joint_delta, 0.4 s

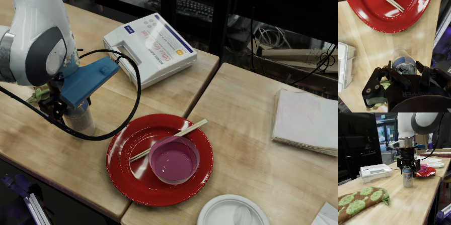R joints 28 -17 18 -152 7 136 -66, 281 291 73, 0 0 -100, -96 -27 0, 83. Camera 142 -252 719, 39 48 -78, 78 -63 0

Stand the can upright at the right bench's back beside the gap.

R492505506505494498504460
